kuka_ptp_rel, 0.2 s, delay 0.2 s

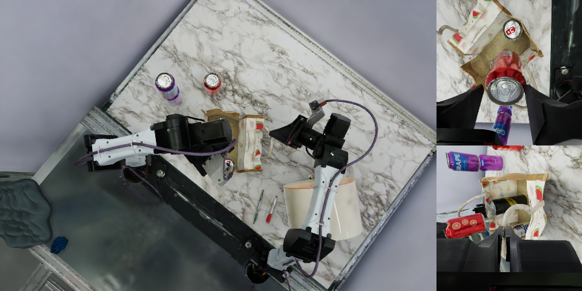R joints 20 116 106 -51 -55 17, 363 -21 208, -3 86 -51, 28 -48 -83, 8. L joints -42 86 107 -92 17 54, 186 110 293, 4 -43 -90, -98 14 -12, 65. Camera 155 47 1204, 6 5 -100, 62 -78 0

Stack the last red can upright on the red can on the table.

R: GRIP(0.0)
L: PTP_REL {A1 5.18, A2 2.17, A3 1.94, A4 0.14, A5 0.04, A6 -0.06}
L: GRIP(50.0)
